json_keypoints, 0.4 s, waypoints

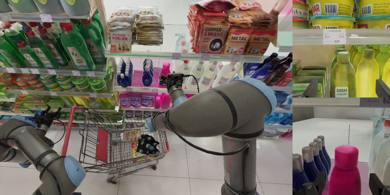R 727 -195 -114, 97 14 -20, 15 -99 0, 68. L 645 695 -463, 100 -4 -3, -4 -100 1, 87. Camera 73 -89 511, 59 3 -81, 5 -100 0
{"right": {"points": [610.7, -212.1, -89.0, 720.4, -151.1, -113.5, 733.4, -238.2, -113.6]}, "left": {"points": [524.9, 699.6, -459.4, 642.6, 641.6, -462.7, 646.8, 748.2, -463.4]}}

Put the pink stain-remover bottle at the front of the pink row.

{"right": {"points": [670.7, -202.8, -91.0, 780.5, -143.6, -115.8, 793.1, -227.0, -115.7]}, "left": {"points": [525.0, 699.5, -459.3, 642.8, 641.2, -462.7, 647.0, 748.4, -463.4]}}
